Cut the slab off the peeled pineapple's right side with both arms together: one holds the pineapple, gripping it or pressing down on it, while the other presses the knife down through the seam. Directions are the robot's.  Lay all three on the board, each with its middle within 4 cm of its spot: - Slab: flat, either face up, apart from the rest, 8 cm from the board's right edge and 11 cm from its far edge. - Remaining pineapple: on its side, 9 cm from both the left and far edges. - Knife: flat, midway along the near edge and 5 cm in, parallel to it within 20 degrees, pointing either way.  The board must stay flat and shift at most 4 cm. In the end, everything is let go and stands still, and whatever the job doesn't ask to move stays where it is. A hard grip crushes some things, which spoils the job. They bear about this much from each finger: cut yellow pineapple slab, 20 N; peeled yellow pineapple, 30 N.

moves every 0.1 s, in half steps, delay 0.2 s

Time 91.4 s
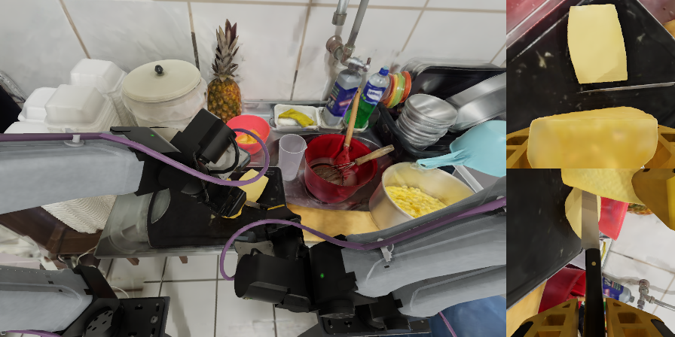C549 R515611316490533594473408529016 L486609327529587539578502438063

R484492498481496510500 L441518513464524536500
R477496498468494517500 L437520506461526538500
R473502499460492519500 L436516504461528538500
R470508498453490519500 L435516503459528539500
R468512495450486519500 L428516500457528540500
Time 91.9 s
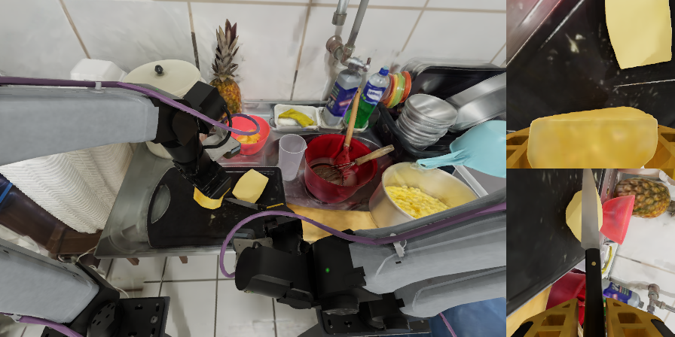C549 R513611316485542590482410539016 L476610334512597520572505431062

R466514492448482520500 L422516499456526541500
R462512489448480520500 L416516496457526543500
R460512486448480520500 L412514494456524546500
R456508484448478523500 L417514490458524545500
R455506482447478525500 L422512487459522544500
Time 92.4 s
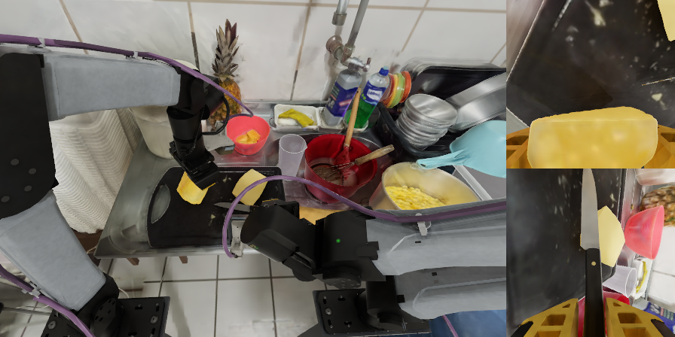C549 R509614317475563573493423564016 L467613340495600500561503421062

R455506482448476527500 L440518482466516535500
R451502480448476527500 L453522480469512530500
R450502478448474530500 L471530481476508521500
R447502478448474530500 L480534484481506518500
R450502478448474530500 L486538486484504515500
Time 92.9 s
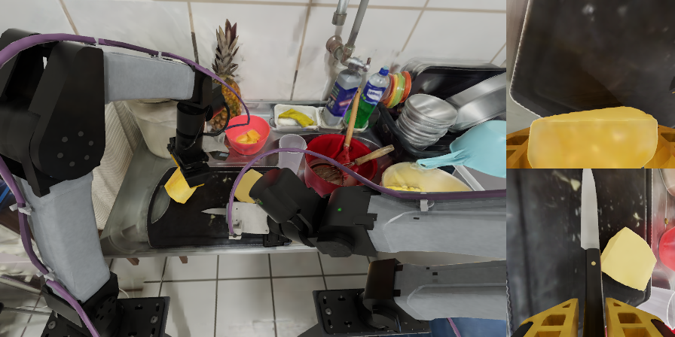C549 R504617317461577550501446584016 L461618343480597489554502416062

R444498477449474531500 L487544487484504515500
R442492478449474536500 L488552489486504514500
R442490478451474538500 L489558488486502514500
R443486480452476539500 L489558488487502513500
R441482484453476541500 L486556486486502514508
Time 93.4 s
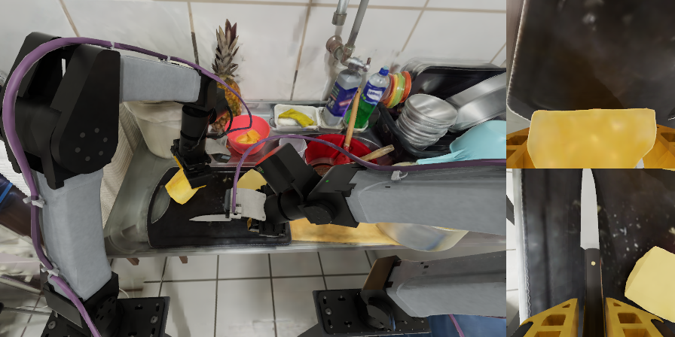C549 R500621316448583522503476597016 L462621344480597488554501416063

R445482486463478539500 L483544482487502513500
R449484488470480534500 L480532480487500513500
R459492489483482528500 L478526478489500512500
R465498494489486524500 L478524478489500512500
R473504499497490521500 L480522477489500512500
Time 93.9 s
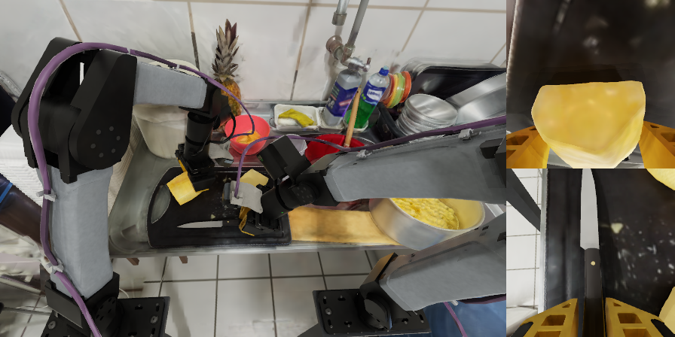C549 R495625314437578499499501600016 L463625345479597487553500415063

R479512497499490517500 L480522477489500512500
R486514493499492513500 L480520477489500512500
R492516488497492509500 L483514482491500511500
R492508488497492509516 L486510483491500508528
R492502488497492509516 L487508484491500508528
